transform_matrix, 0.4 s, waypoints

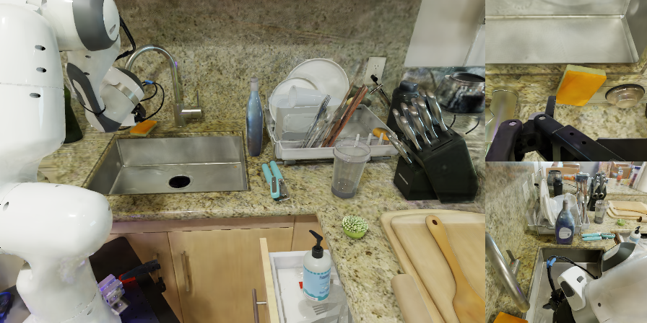R 367 614 104, 35 50 -79, -81 58 0, 89. Camera 36 -480 612, 52 66 -54, 78 -62 0
matrix: -0.465 -0.811 0.354 0.367 -0.641 0.585 0.497 0.614 -0.611 0.004 -0.792 0.104; gripper: 0.089

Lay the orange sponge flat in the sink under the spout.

matrix: -0.459 -0.807 0.371 0.382 -0.630 0.590 0.505 0.624 -0.626 -0.002 -0.780 0.108
